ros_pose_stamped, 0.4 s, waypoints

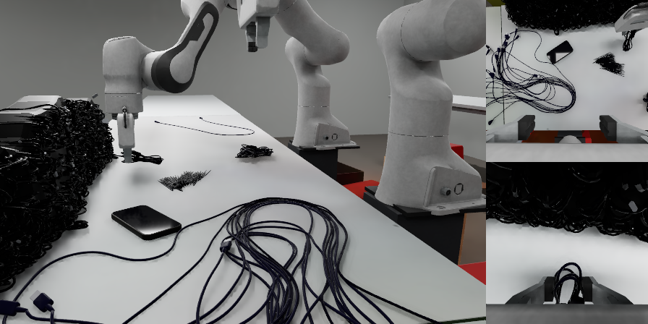R 600 18 52, 0 2 -100, 12 -99 -1, 30. L 329 310 307, 0 3 -100, -2 -100 -3, 78. Camera 468 1012 261, -16 -96 -23, -99 16 0
right_pose: {position: {x: 0.6000, y: 0.0179, z: 0.0520}, orientation: {x: -0.998, y: -0.062, z: -0.003, w: 0.007}}
right_gripper: {position: 0.0301}
left_pose: {position: {x: 0.3285, y: 0.3102, z: 0.3070}, orientation: {x: -1.000, y: 0.012, z: 0.001, w: 0.013}}
left_gripper: {position: 0.0780}

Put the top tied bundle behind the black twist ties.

right_pose: {position: {x: 0.6143, y: 0.0235, z: 0.0225}, orientation: {x: -0.999, y: -0.049, z: 0.000, w: -0.001}}
right_gripper: {position: 0.0279}
